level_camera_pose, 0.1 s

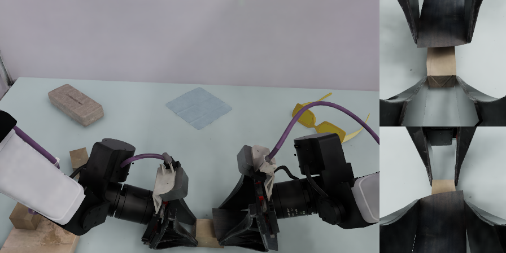R 67 507 315, -95 31 2, 3 4 100, 61. L 11 539 320, 95 32 -5, -5 -1 -100, 38. Camera 565, 1 67 75, 100 -1 0
R517627329405531502503504600061 L503635330595532495495499400038

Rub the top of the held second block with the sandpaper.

R509628329405531495496504600043 L505629331596526494492506400000
